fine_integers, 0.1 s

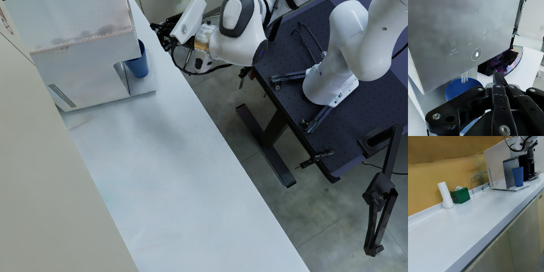R 510 -330 275, 50 -80 -33, -85 -53 0, 1. Camera 674 239 1082, -14 -25 -96, -86 50 0
51012,-32974,27505,19103,-10541,13605,67

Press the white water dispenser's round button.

53100,-34301,28167,19214,-10672,13440,15
